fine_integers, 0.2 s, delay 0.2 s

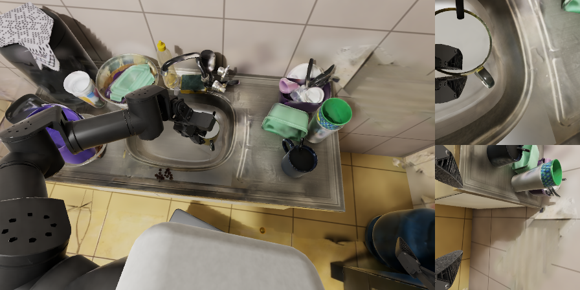R 375 -453 180, 75 30 -59, 38 -92 2, 92. L 438 217 -4, 9 -37 -93, -100 -4 -8, 5. Camera 159 22 823, 32 15 -93, 44 -90 0
37469,-45275,18036,-26138,-5383,-13358,9240,43843,21687,-360,20796,-20220,4841,535

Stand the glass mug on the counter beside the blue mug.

37469,-45275,18036,-26138,-5383,-13358,9240,44490,19586,9129,20808,-20323,5039,0
